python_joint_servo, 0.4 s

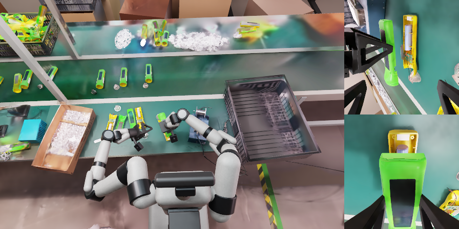R joints -31 13 -47 -90 -83 -58 -65, 442 65 89, 23 13 -96, -35 94 4, 40. L joints 10 55 6 -113 -63 -62 -13, 400 185 130, 34 -74 -58, -11 58 -81, 86. Camera -135 36 1303, 48 0 -87, -2 -100 -1
right.servo_j([-0.546, 0.233, -0.825, -1.575, -1.443, -1.016, -1.140])
right.gripper.move(0.040)
left.servo_j([0.170, 0.966, 0.096, -1.973, -1.104, -1.079, -0.225])
left.gripper.move(0.086)

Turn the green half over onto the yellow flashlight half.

right.servo_j([-0.539, 0.209, -0.840, -1.537, -1.486, -1.021, -1.126])
right.gripper.move(0.000)
left.servo_j([0.180, 0.970, 0.106, -1.983, -1.116, -1.067, -0.228])
left.gripper.move(0.088)
